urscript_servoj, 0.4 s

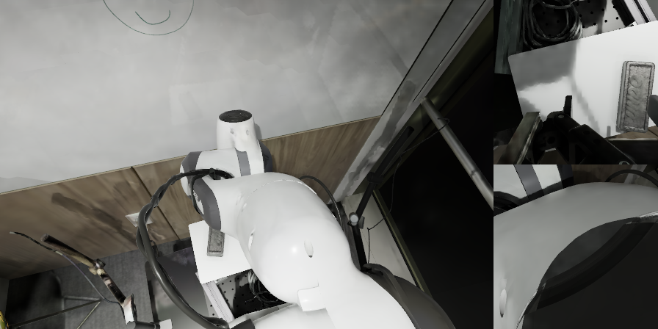R joints -2 -18 1 -154 3 117 8, 305 10 214, -31 8 -95, 20 98 2, 76. Camera 15 69 1047, 48 -13 -87, -27 -96 0
servoj([-0.0328, -0.3089, 0.0130, -2.6904, 0.0602, 2.0443, 0.1375])
rq_move(33)

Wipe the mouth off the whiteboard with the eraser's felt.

servoj([0.0048, 0.0569, 0.0436, -2.4999, 0.1742, 1.9752, 0.1966])
rq_move(32)
